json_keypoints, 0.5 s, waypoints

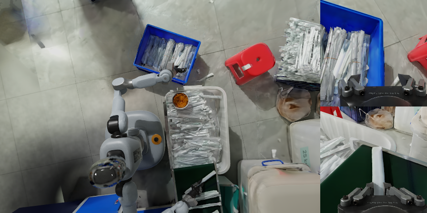R 531 -339 476, 66 36 -66, 48 -88 0, 18. L 505 599 378, 52 32 -79, 83 -40 39, 78. Camera 343 285 2004, -4 0 -100, 99 -14 -4
{"right": {"points": [451.7, -382.7, 555.1, 521.6, -323.0, 475.7, 539.6, -356.0, 475.5]}, "left": {"points": [442.3, 561.4, 473.2, 545.6, 579.9, 397.3, 464.6, 619.0, 359.4]}}

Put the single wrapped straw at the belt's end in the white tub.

{"right": {"points": [438.2, -366.4, 595.7, 512.0, -315.4, 515.4, 521.5, -333.0, 515.4]}, "left": {"points": [442.0, 561.5, 472.7, 545.4, 580.2, 396.8, 464.2, 619.2, 358.8]}}
